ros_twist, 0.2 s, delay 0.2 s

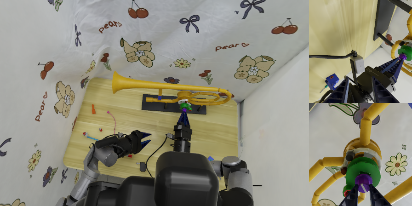R 477 -88 174, 100 1 -1, 0 73 68, 17. L 329 92 163, 49 -64 -59, 75 -2 66, 33. Camera 20 56 1292, 41 2 -91, 7 -100 1

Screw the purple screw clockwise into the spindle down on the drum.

right_twist: {linear: {x: 0.011, y: 0.001, z: 0.002}, angular: {x: 1.15, y: 0.02, z: -0.03}}
right_gripper: {position: 0.000}
left_twist: {linear: {x: 0.000, y: 0.000, z: 0.000}, angular: {x: 0.00, y: 0.00, z: 0.00}}
left_gripper: {position: 0.034}
